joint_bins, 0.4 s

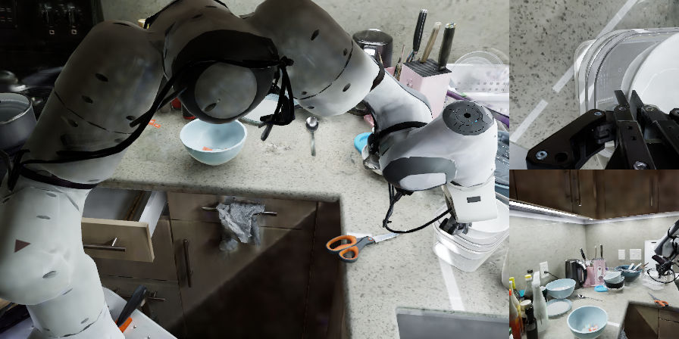R joints -39 35 1 -100 25 157 46, 602 -461 105, 41 -9 -91, 88 -22 42, 5. Camera -208 -515 766, 65 47 -60, 58 -81 0

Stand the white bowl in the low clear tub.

128 128 128 128 128 128 128 8
